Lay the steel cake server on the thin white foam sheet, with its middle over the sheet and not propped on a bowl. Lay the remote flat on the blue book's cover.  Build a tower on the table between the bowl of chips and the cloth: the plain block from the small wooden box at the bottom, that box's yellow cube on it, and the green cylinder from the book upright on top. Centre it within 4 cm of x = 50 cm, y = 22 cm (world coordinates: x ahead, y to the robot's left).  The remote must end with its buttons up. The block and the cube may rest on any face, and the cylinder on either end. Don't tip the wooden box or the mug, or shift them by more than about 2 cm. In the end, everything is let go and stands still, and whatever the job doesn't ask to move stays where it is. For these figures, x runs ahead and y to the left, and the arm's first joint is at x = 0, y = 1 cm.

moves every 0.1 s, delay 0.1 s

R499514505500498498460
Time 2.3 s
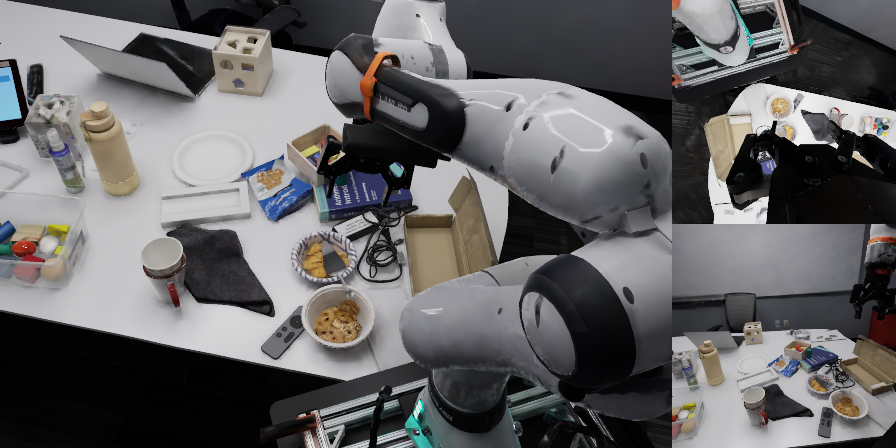C548 R517685427481597484402481502087e572601327

R498528510500497497460
R498534512500496496460
R498542514500494495460
R497546516501493495467
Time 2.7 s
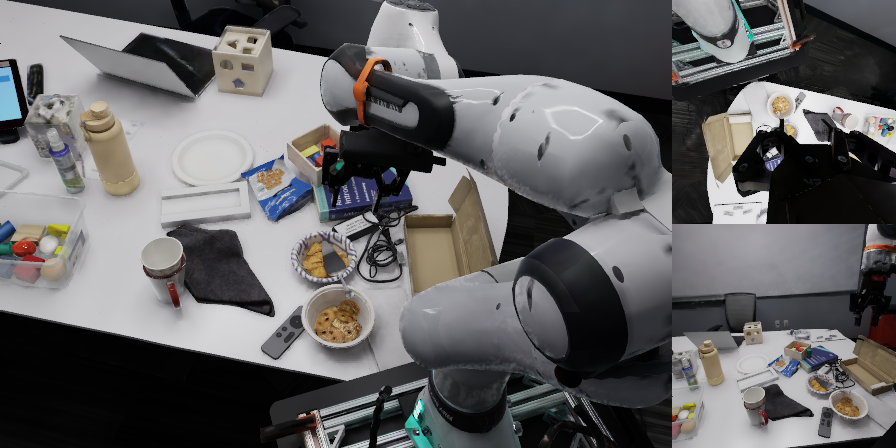C548 R516691429483597484402483502060e571598331

R497548517501493494477
R497550517501492494486
R496550517500492494495
R496550518500492494500
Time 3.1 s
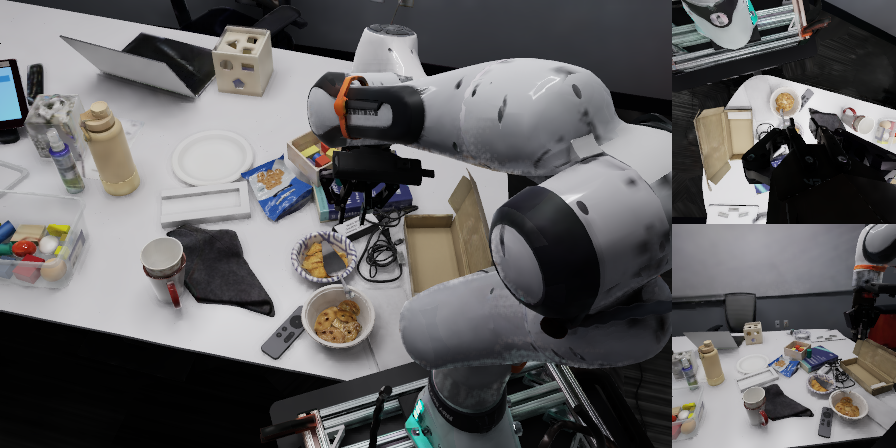C548 R516705434488598484401488497032e566594342

R496550518500492494500
R495550518500492494500
R494549519500492494500
R494549520500492494500
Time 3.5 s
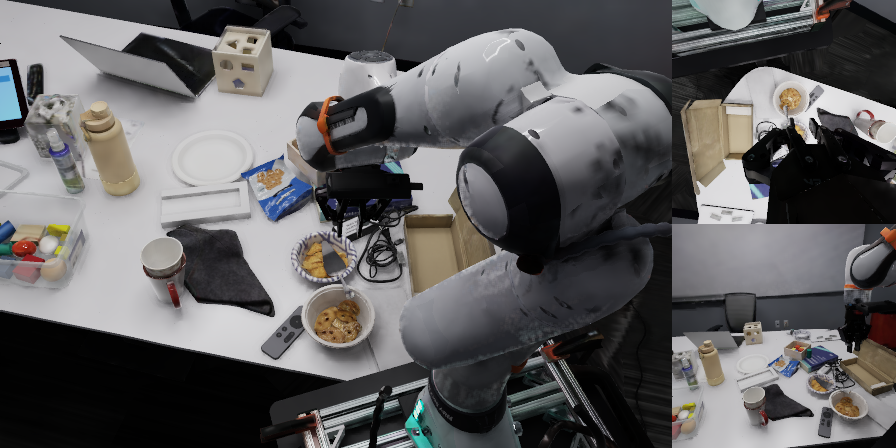C548 R515719439495599485401494491032e560590357

R493548521500492494500
R493549522499493495500
R493549522499494495500
R494550522499495494500
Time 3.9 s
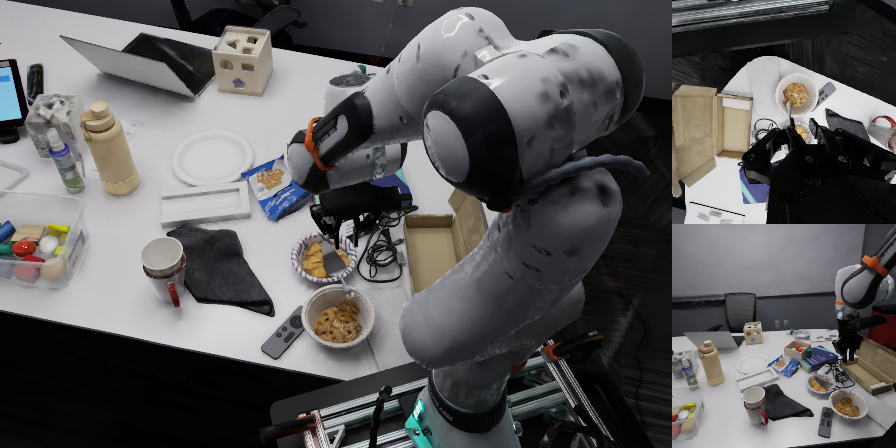C548 R514733443502599485401499483032e553590373

R494550523500495494500
R494551523500495494500
R493550522500496495500
R494546520500497495500
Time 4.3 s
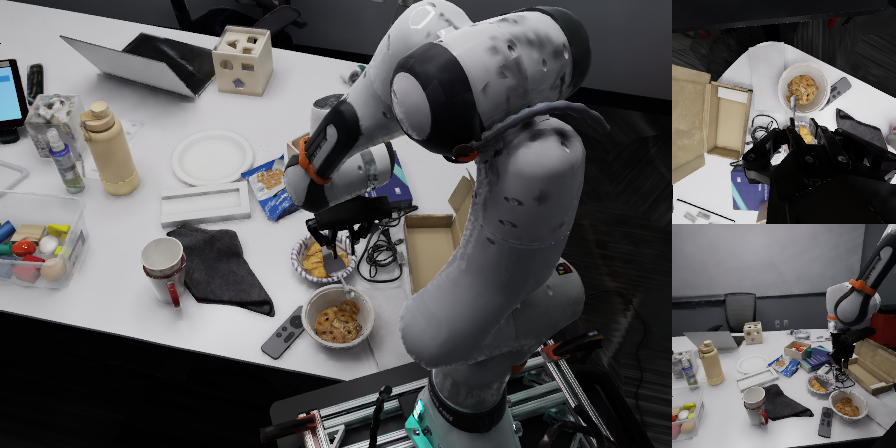C548 R513746448508599486403505476032e548594390

R495538517500498496500
R497532516500498496500
R498526514500498497500
R498521513500499497500
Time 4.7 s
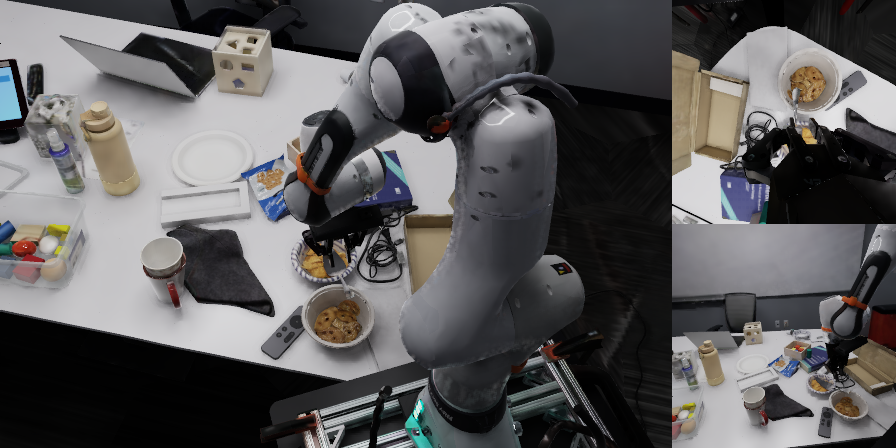C548 R512757452512598486404508473032e543600403

R497518511
R498515509501499497500
R498514508501499497500
R499512507
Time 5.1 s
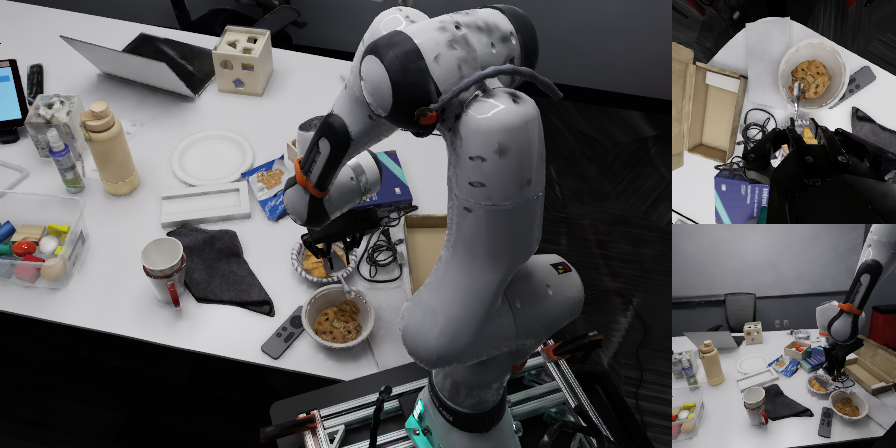C548 R512762454514598485405509471032e541603408

R499512507
R499512507502500498500
R500509506
R500507504
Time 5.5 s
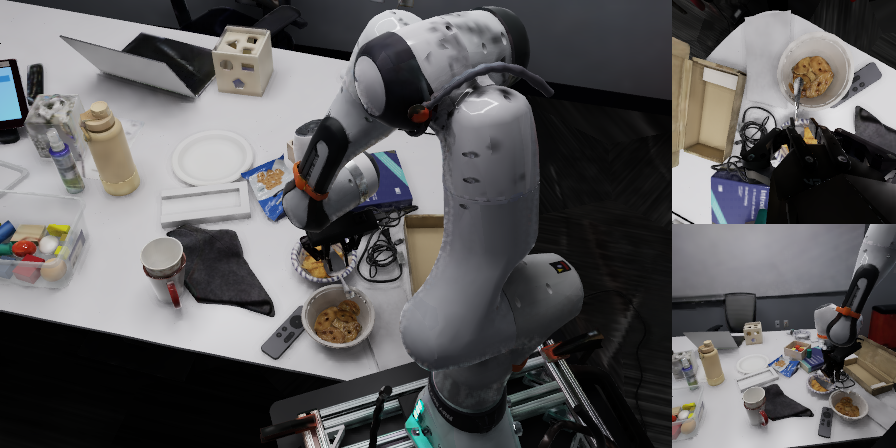C548 R511765455515598486405510470032e540605411

R500504503
R501502503
R501501503
R501501503
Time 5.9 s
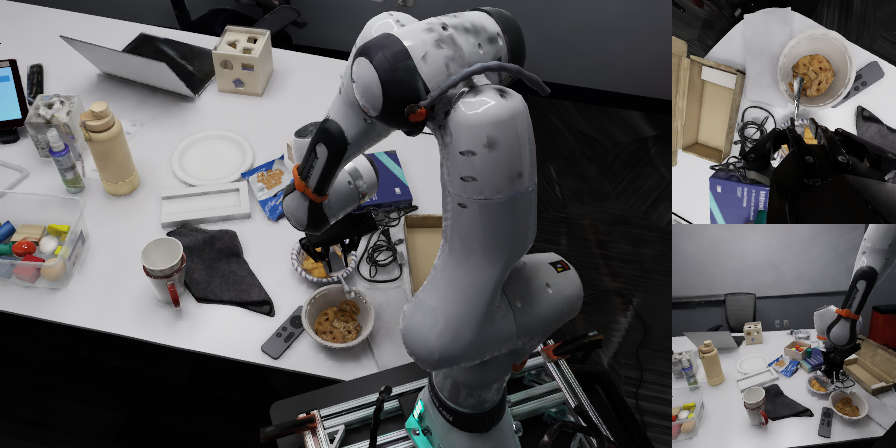C548 R511766456516598486405511470032e539606411

R501501502
hold
hold
hold
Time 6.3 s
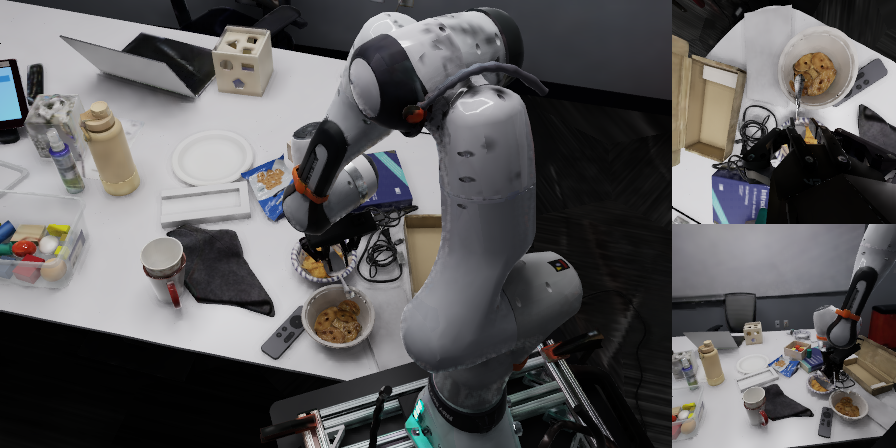C548 R511766456516598487405512471032e538606411

hold
hold
R501509499
R502517499
R503522498
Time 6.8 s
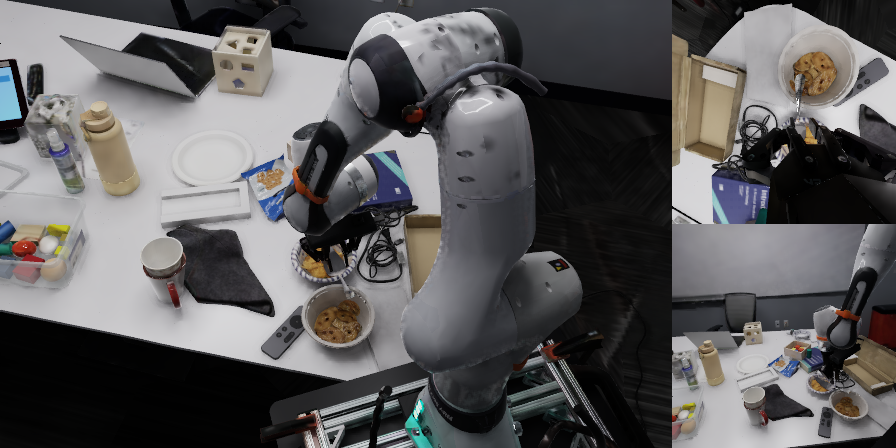C548 R512767456517598487405512471032e538607412

R503518498
R502516499
R501513500
R501511501
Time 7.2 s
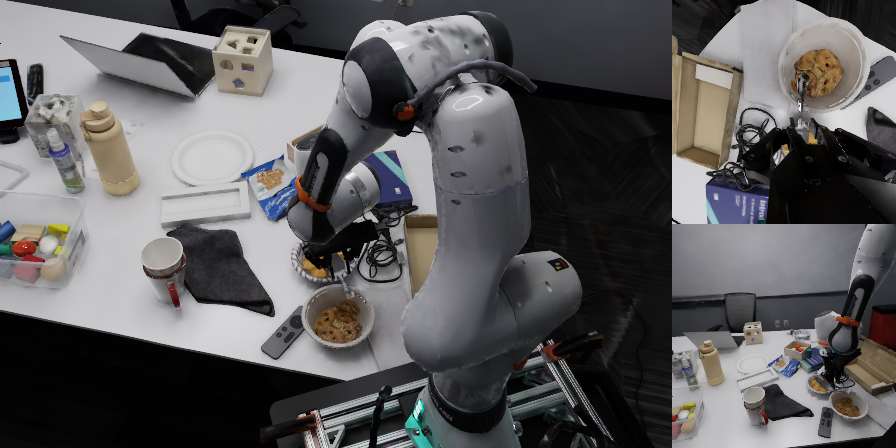C548 R513772456517598487405512471032e536610415

R501511500
R501510500
R501510500
R501510500
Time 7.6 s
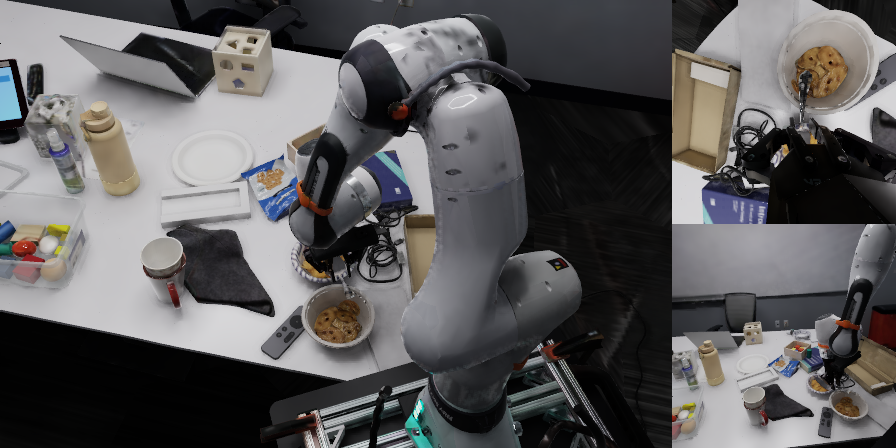C548 R513775456517598487405512471032e535612417

R500507500
R500505500
R499502500
hold
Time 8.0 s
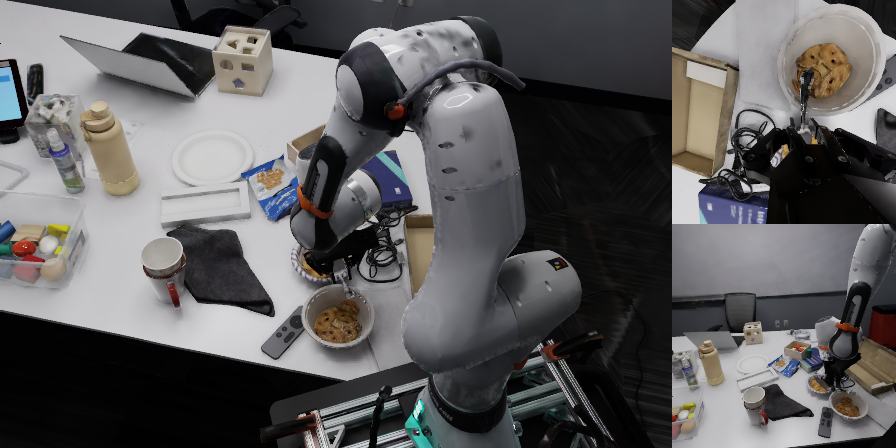C548 R514778456517598487405512471032e535613419

hold
hold
hold
R501500499500500500468
R501500499500500500468
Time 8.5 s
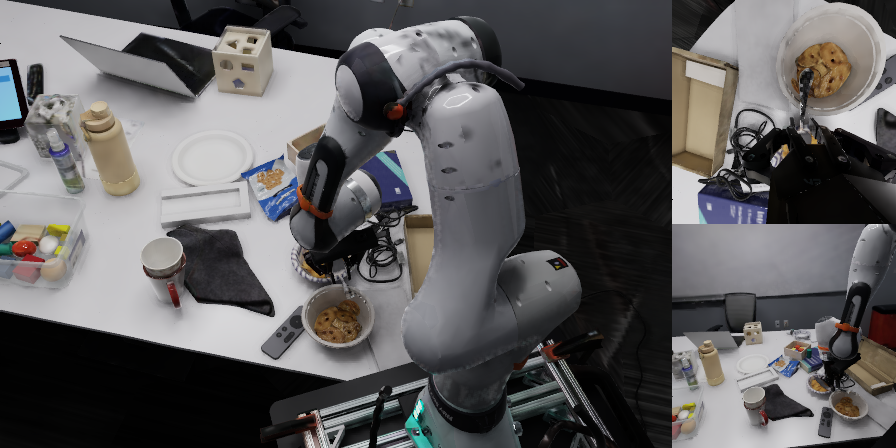C548 R513778456516598487405512471030e535613419

R501500499500500500472
R500500499500500500481
R500500499500500500490
R500500499500500500494
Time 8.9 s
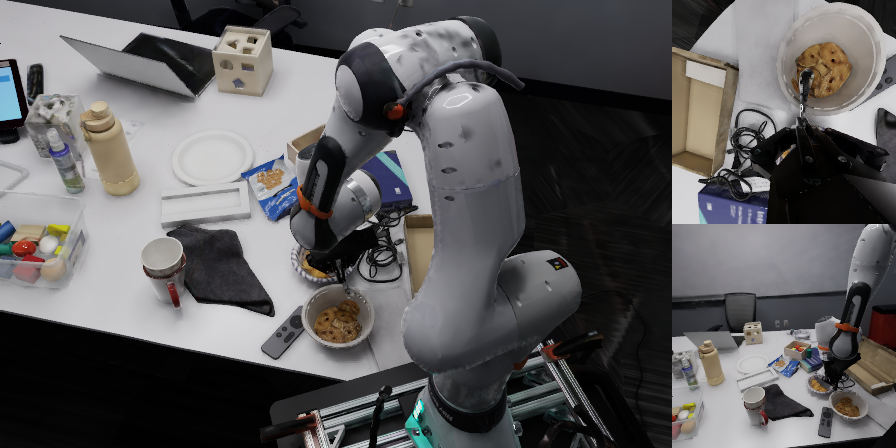C548 R513778456517598487405512471006e535613419

R500500499499500500494
R501500499499500500494
hold
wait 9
R502485500
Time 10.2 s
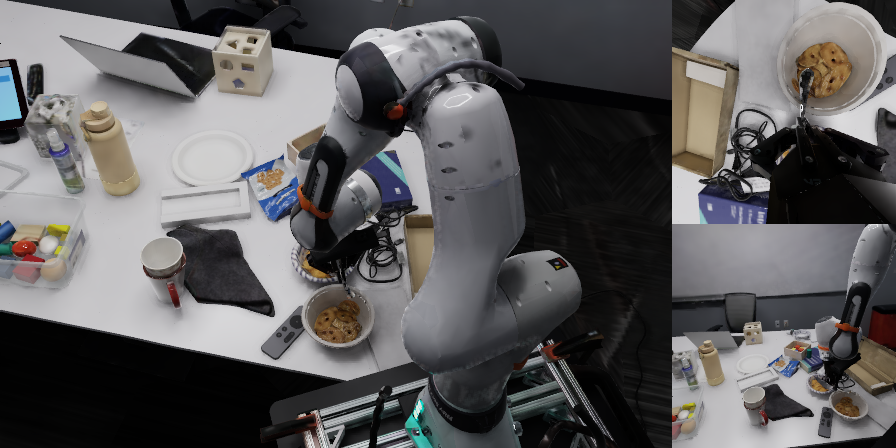C548 R514778456517598487405512471006e535613419

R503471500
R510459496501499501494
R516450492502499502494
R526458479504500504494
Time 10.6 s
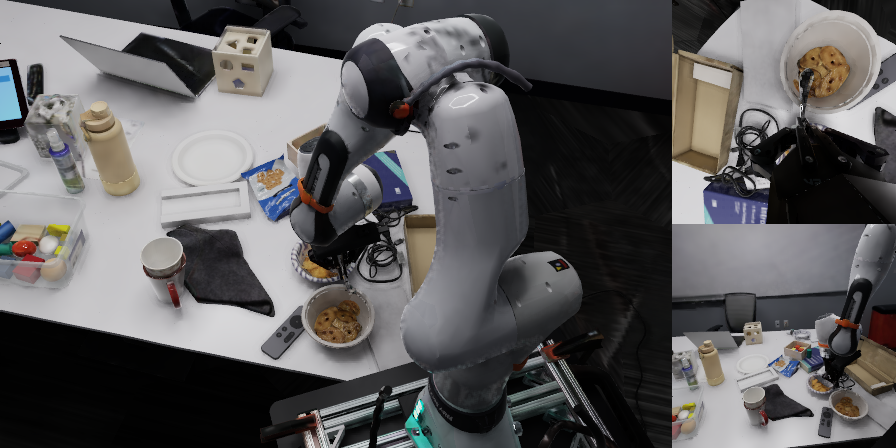C548 R515774456517598486405512471006e537611417

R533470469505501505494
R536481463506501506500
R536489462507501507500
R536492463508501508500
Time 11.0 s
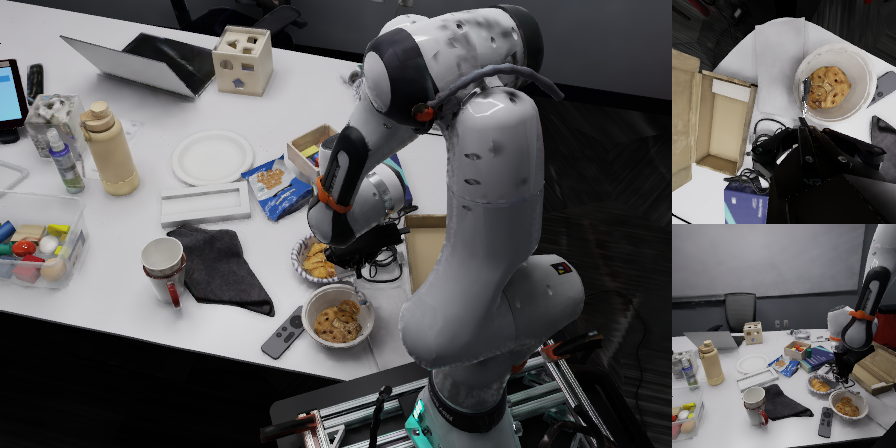C548 R524767449513598488404510473000e543603409

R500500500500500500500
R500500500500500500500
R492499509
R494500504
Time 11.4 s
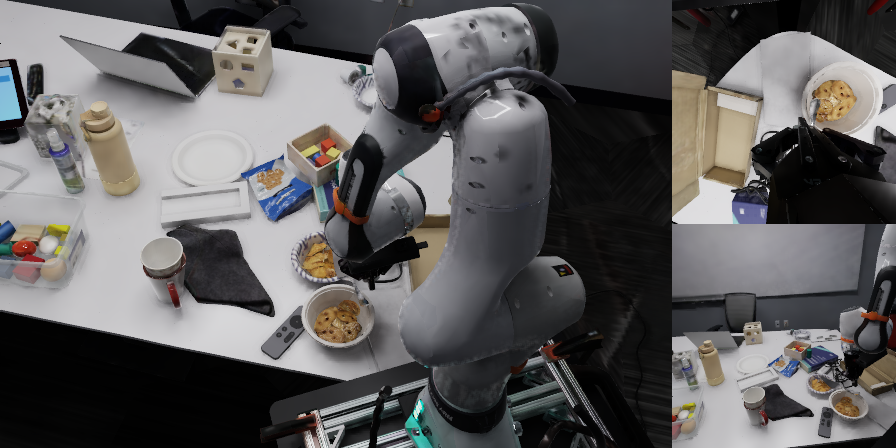C548 R529768444511599489404508475000e545602408

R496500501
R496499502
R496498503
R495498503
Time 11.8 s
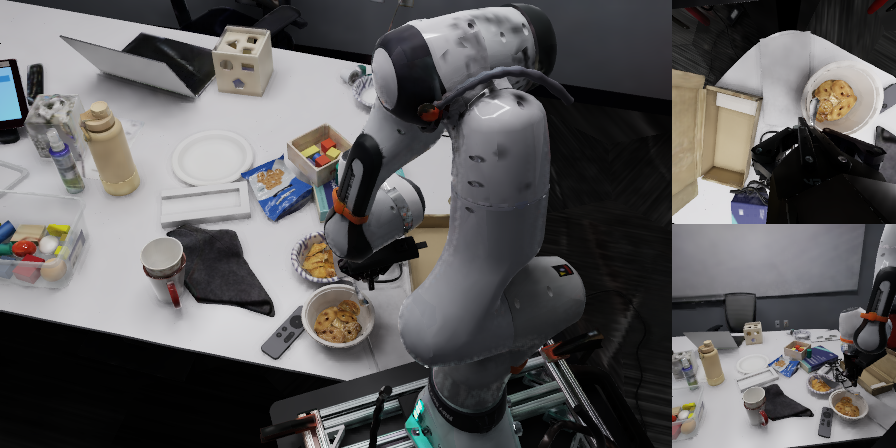C548 R529768444511599488404508474000e545602408

R496498503
R496498503
R498498502
hold
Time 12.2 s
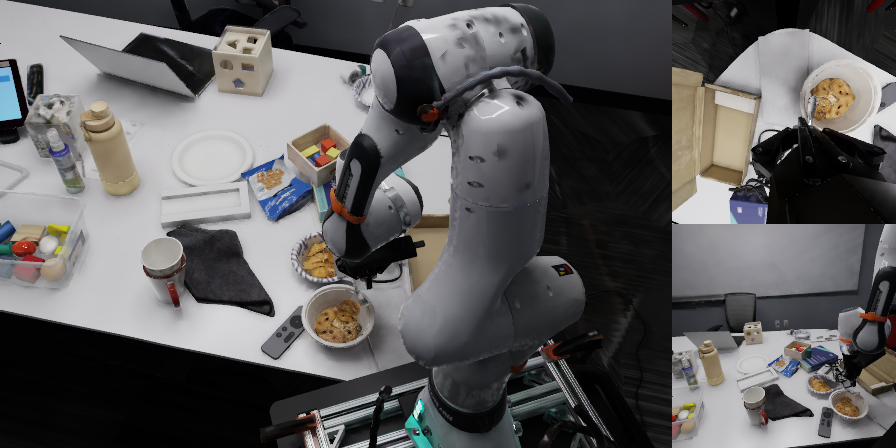C548 R527768445511599489404507474000e545602408

hold
R502499500
R502499500
R494499508501503502525
R488499515502505503525
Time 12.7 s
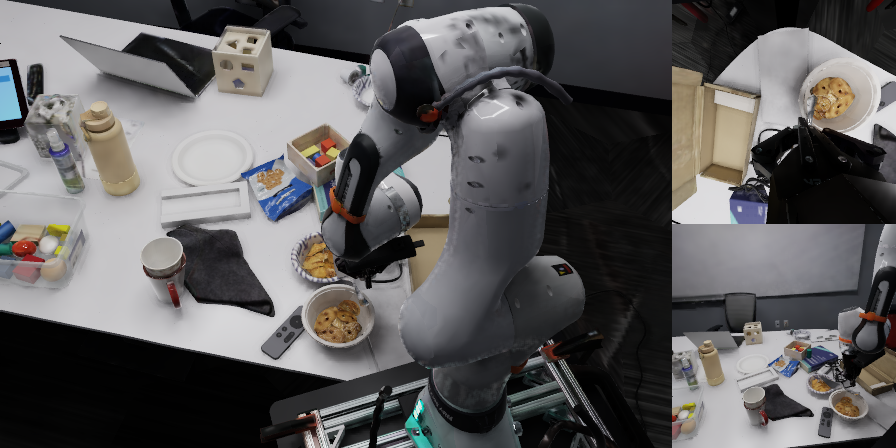C548 R527768445510599489404507475002e545602408

R483500519503505504522
R485501515502503504513
R486503513501503504500
R487505511501503504500
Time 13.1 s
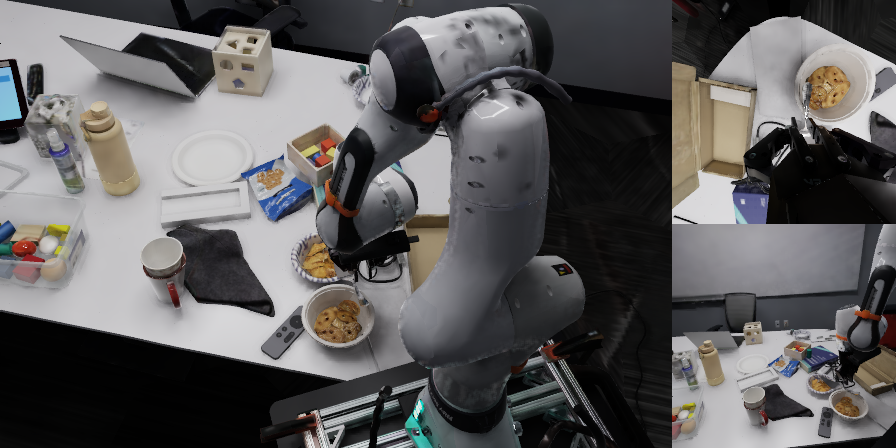C548 R524766450508599491402506479025e544602408

R489506511501503504500
R490506511501503504500
R490506510501502504500
R490506510501502504500
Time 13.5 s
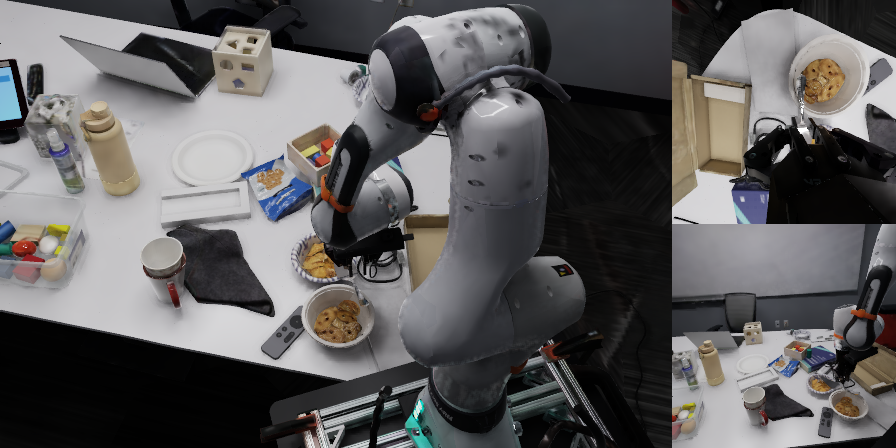C548 R521766452506599492402504482025e544603409

R490506510501502504500
R491506509502502503500
R493506507501501503500
R495506505501501503500
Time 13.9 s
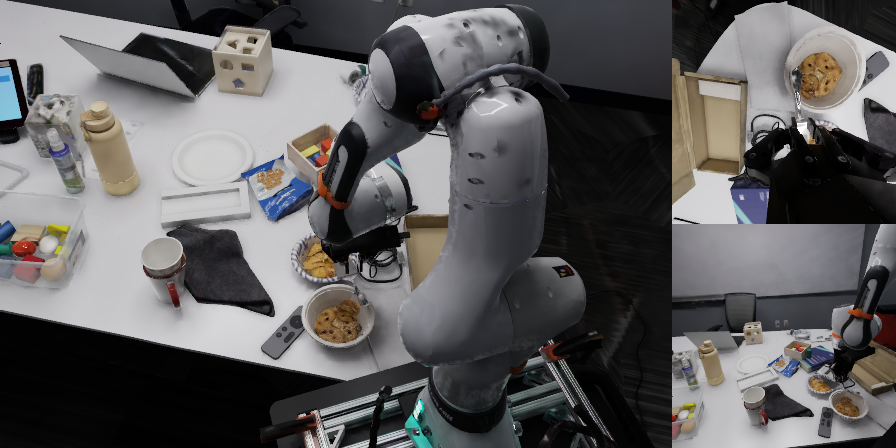C548 R520766454504600492401503484025e544603410

R496506503
R496506503
R496506503
R496505503
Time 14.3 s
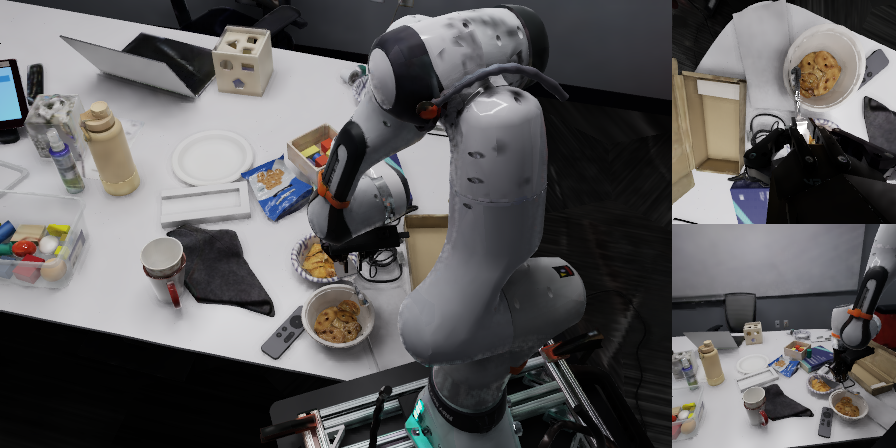C548 R519766455504600492401502485025e544604410

R497505502
R499504501
R500502501
hold
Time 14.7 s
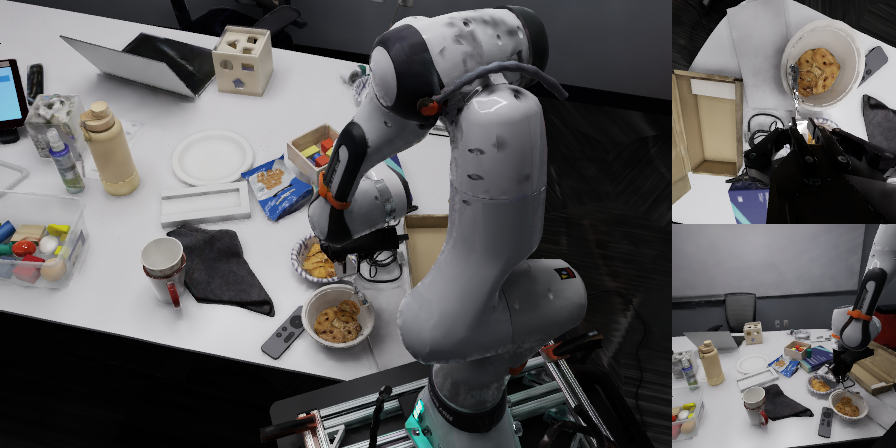C548 R518768455502600493401501486025e545605412

hold
hold
hold
hold
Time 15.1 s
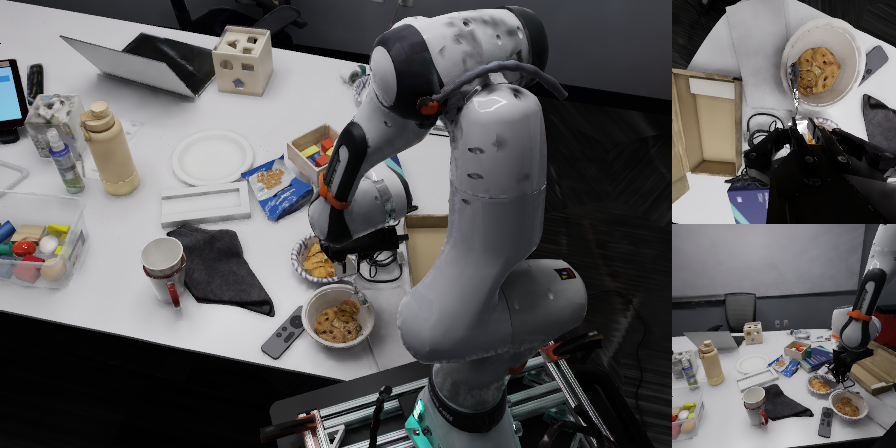C548 R518768456501600493401500485025e545605412

hold
R501502499
R502505499498501499500
R503508498498502499500
R503510498497503499500
R504512499496503499500
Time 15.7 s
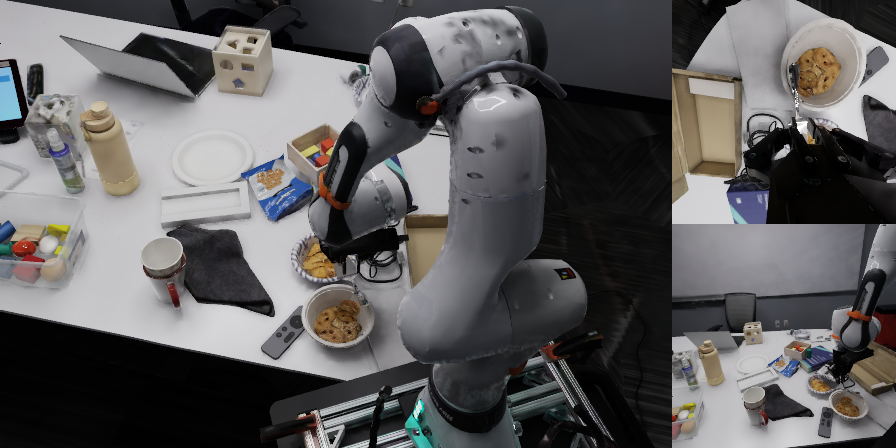C548 R518769455501600492401500485025e545605413

R503511500496503499500
R503511500496503499500
R503511499496503499500
R503511498496503499500
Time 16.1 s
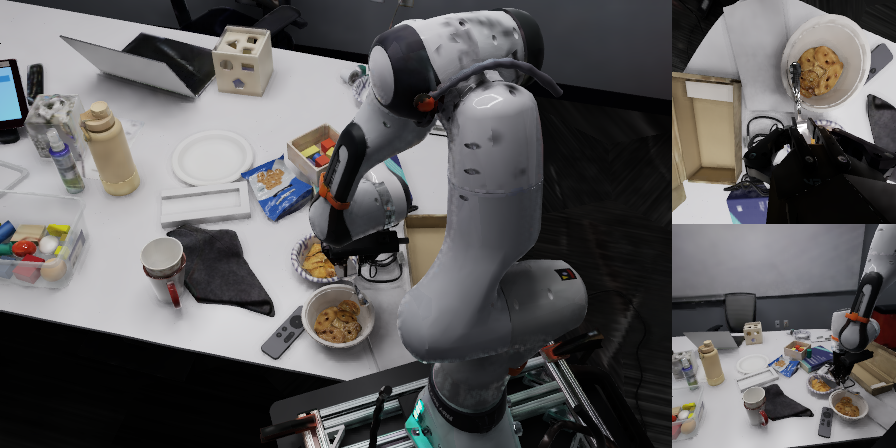C548 R519771455501600490401500488025e545607416

R503511497496503499500
R502511496496502499500
R502511495497501499500
R502509496497501499500
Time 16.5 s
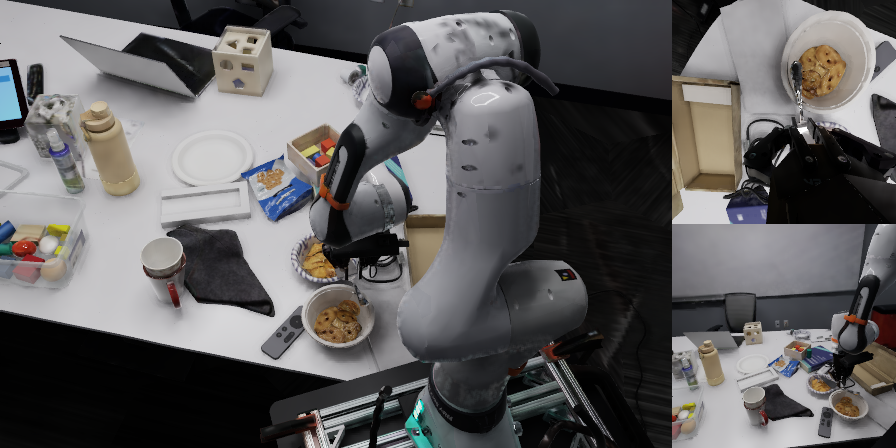C548 R520774455501599488401500490025e545609418

R502509496
R502509496
R502508497
R501506498
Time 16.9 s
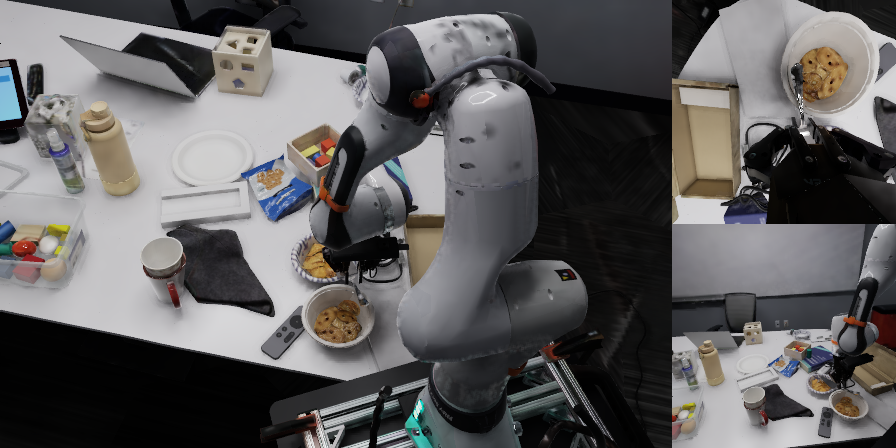C548 R520776454501599487401500490025e544610419

R501504500
R501503501
R501503501
R501503500
R501502500
R501502500
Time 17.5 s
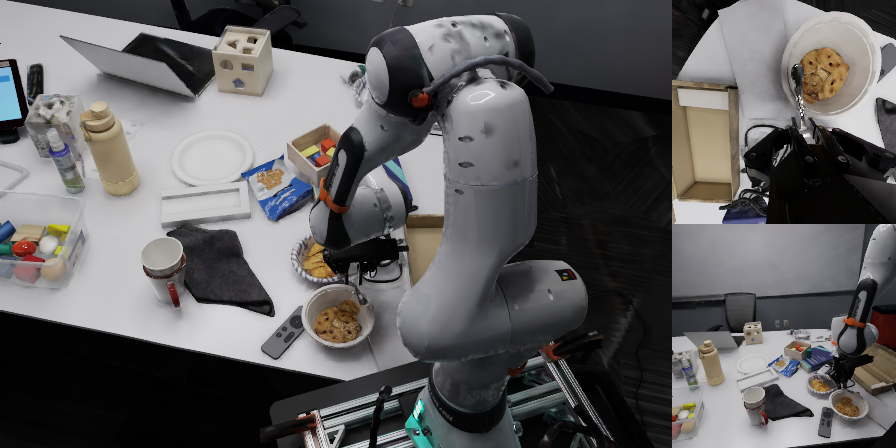C548 R520777453501599486401500490025e544611420

hold
hold
hold
hold
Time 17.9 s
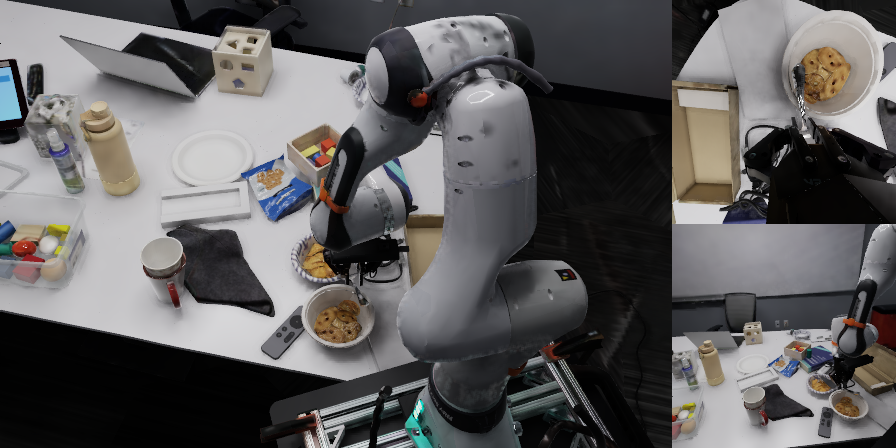C548 R520778453502599486400500490025e544612421

hold
hold
hold
hold
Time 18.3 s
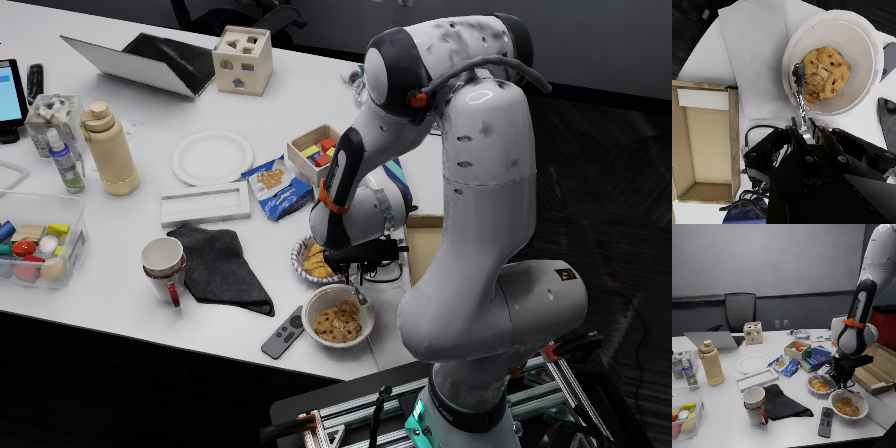C548 R520778453502599486400500490025e544612420

hold
hold
R500499500500501500475
R500499500500500500475
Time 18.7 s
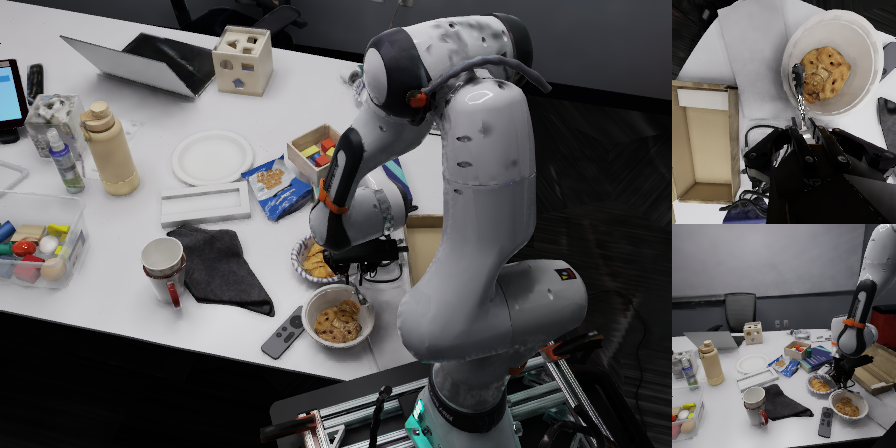C548 R520778453502599486400500490024e544612420

R500499500500500500478
R500499500500500500488
R500499500500500500493
R500499500500500500493
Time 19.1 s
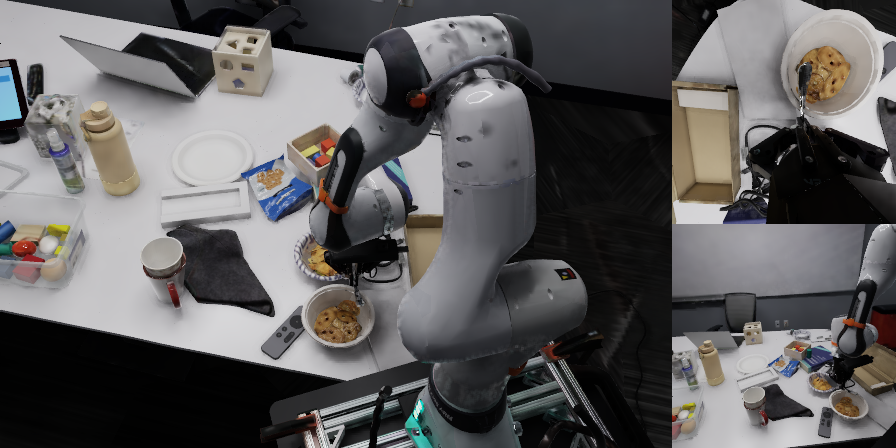C548 R520778453502599486400500491007e544612420

R500499500500500500493
hold
hold
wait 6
R501486499
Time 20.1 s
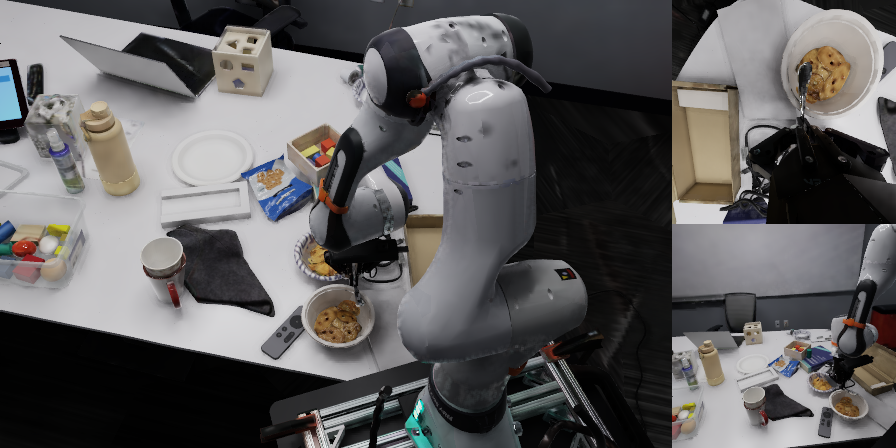C548 R520778453502599486400500491007e544611420

R501472499
R507462492500499501493
R513456483500498500493
R526465471500495501493
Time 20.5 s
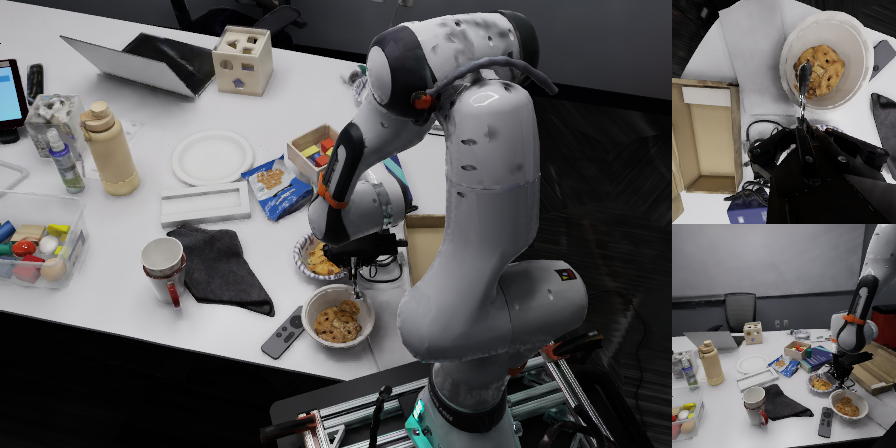C548 R519773455501599488400500492007e545608417

R536477463500493501493
R542488457500491501493
R532494467501493501493
R530497469502492502493
